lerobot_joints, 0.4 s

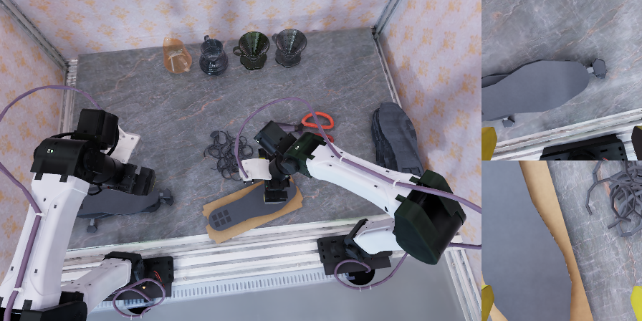R joints 40 88 57 -46 -13 -48, 206 -79 87, 1 32 -95, 100 -1 0, 92. L joints -9 73 74 -83 -2 7, 216 265 208, 14 1 -99, -32 -95 -6, 92. Camera -4 3 878, 33 -2 -94, -11 -99 -2
{"right_j1.pos": 40.1, "right_j2.pos": 87.6, "right_j3.pos": 56.6, "right_j4.pos": -46.0, "right_j5.pos": -13.1, "right_j6.pos": -47.7, "right_grip.pos": 99, "left_j1.pos": -8.8, "left_j2.pos": 73.0, "left_j3.pos": 74.1, "left_j4.pos": -82.9, "left_j5.pos": -2.3, "left_j6.pos": 7.4, "left_grip.pos": 99}

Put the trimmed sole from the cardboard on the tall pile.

{"right_j1.pos": 50.2, "right_j2.pos": 94.5, "right_j3.pos": 64.5, "right_j4.pos": -54.7, "right_j5.pos": -5.6, "right_j6.pos": -44.7, "right_grip.pos": 100, "left_j1.pos": 7.3, "left_j2.pos": 69.5, "left_j3.pos": 78.3, "left_j4.pos": -87.1, "left_j5.pos": -0.9, "left_j6.pos": 14.9, "left_grip.pos": 100}
